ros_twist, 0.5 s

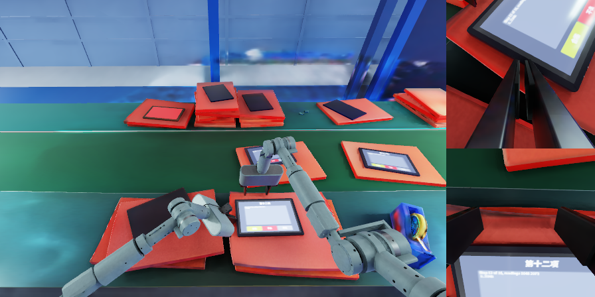R 704 -141 70, 21 1 -98, 3 -100 -1, 88. L 566 -33 69, 34 -52 -78, -84 -54 0, 5. Base. Camera 117 0 807, 77 0 -64, 0 -100 -1

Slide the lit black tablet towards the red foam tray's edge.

right_twist: {linear: {x: -0.001, y: 0.000, z: -0.011}, angular: {x: 0.00, y: 0.00, z: 0.00}}
right_gripper: {position: 0.088}
left_twist: {linear: {x: -0.001, y: 0.000, z: -0.001}, angular: {x: 0.00, y: 0.00, z: 0.00}}
left_gripper: {position: 0.004}
cmd_vel: {linear: {x: 0.000, y: 0.000}, angular: {z: 0.000}}
